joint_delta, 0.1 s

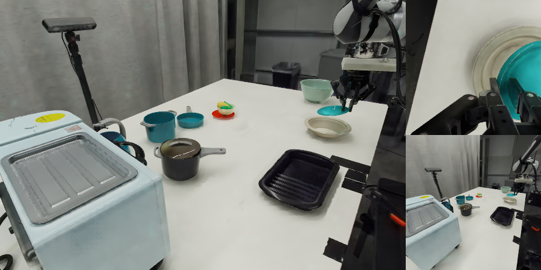R joints -28 14 -24 -129 11 141 15, 328 -428 115, 1 2 -100, 97 25 1, 18. Camera 294 502 435, 50 -74 -46, -84 -55 -3

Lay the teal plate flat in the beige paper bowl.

R502515496534501485532482
